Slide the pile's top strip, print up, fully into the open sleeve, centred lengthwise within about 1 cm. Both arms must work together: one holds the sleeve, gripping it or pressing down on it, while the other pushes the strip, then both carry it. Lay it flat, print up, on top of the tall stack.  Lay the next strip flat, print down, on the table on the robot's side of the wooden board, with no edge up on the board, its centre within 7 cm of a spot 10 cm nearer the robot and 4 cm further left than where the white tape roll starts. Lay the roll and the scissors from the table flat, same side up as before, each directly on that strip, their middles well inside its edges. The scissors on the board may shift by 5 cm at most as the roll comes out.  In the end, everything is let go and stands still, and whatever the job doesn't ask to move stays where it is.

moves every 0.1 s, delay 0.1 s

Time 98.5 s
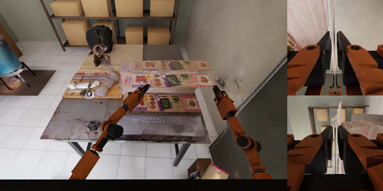C548 R606642396499500600499600500007e614652236 L508640397558501581502400501007e431649257 E500547

R502497514e496500514 L502497513e495497516
R501497514e492500514 L501497514e492497517
R501499514 L501497514
R501498509 L501497509
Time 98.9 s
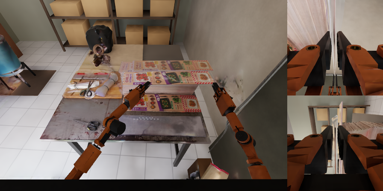C548 R607641402499500600499600500007e614651242 L509640403558502582501400501007e431647263 E500547

R501499509 L501498509
R502500513 L502500513
R501499515 L502499515
R501499514 L501499514
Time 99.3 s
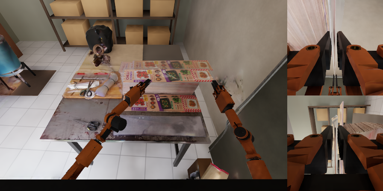C548 R608641407499500600499600500007e616650247 L509640408558502582502400501007e431646268 E500547

R501499514 L501498514
R502499514 L502498515
R502500514 L502498515
R501500511 L501499511
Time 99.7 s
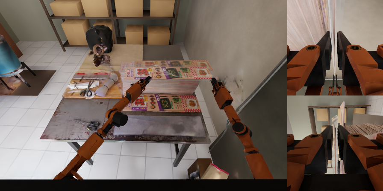C548 R608642413499500600499600500007e618649252 L510640414558502582502400501007e431643274 E500547

R500499511 L501499511
R501500513 L501500513
R501500515 L501498515
R501500514 L501498515
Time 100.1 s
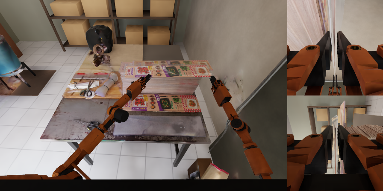C548 R609642418499500600499600500007e620647258 L510640419558502582502400501007e430640280 E500547

R502499514 L502499514
R502500514 L502499514
R501500514 L501498515
R501499509 L501498510
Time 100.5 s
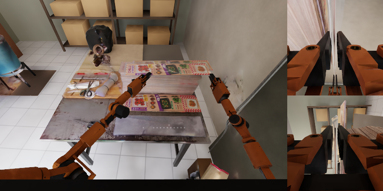C548 R609642424499500600499600500007e622645264 L511640425558502582502400501007e430636286 E500547

R500499509 L501499509
R500501511 L501500511
R500501512 L500499512
R501500511 L500499511
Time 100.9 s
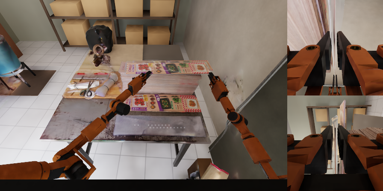C548 R610643428499500600499600500007e624642268 L511641429558502582502400501007e429633291 E500547

R501501510 L501500510
R501501508 L501500509
R500500507 L501499508
R500500507 L501499507
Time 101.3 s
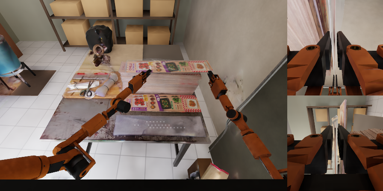C548 R610643432499500600499600500007e626640272 L512641433558502582502400501007e429629296 E500547

R500500504 L500499504
R500500504 L500499504
R500501505 L500501505
R500501505 L500500505
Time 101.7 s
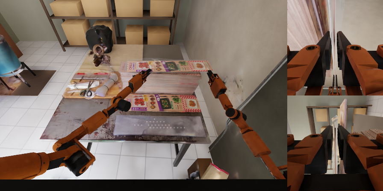C548 R610643434499500600499600500007e627639274 L512642435558502582502400501007e429627298 E500547

R500501504 L500500504
R500501504 L500500504
R500501504 L500500505
R500501505 L501500505
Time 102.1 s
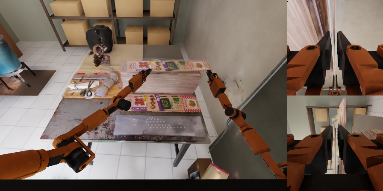C548 R610644435499500600499600500007e627638277 L512642437558502582502400501007e429625301 E500547

R500501505 L501500504
R500501504 L500500504
R500501504 L500500505
R500501504 L500500505
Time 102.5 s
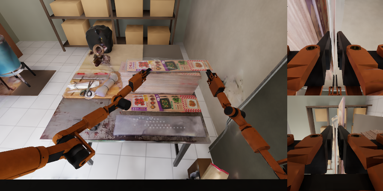C548 R610645437499500600499600500007e628636279 L511643438558502582502400501007e429622303 E500547

R500500504 L500500505
R500501503 L500499503
hold
hold
